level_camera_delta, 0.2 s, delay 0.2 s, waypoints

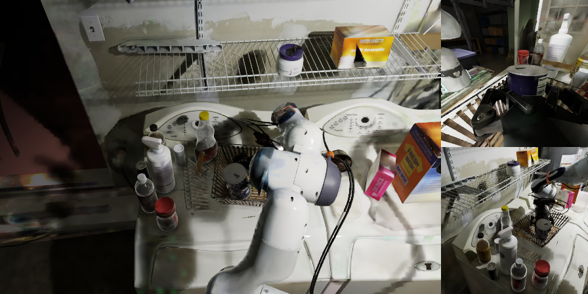R 53 1003 710, -81 24 -53, -54 1 84, 85. Camera 1102, 0 76 66, 100 -1 0

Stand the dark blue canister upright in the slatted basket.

R499500500500500500503
